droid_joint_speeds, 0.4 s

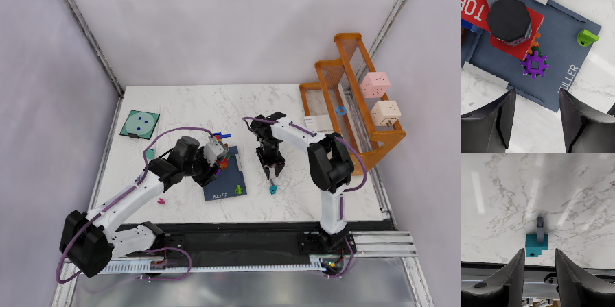R joints 31 117 88 -71 -1 19, 256 -128 51, -16 -5 -99, 23 -97 1, 30. L joints -35 66 47 -29 14 15, 228 107 133, 40 -57 -72, -82 -58 0, 44. Camera -167 28 953, 50 0 -87, -1 -100 -1

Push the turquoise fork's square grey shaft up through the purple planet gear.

[0.00, 0.02, -0.16, 0.17, 0.00, 0.00, 0.66, 0.00, 0.00, 0.00, 0.00, 0.00, 0.00, 0.48]
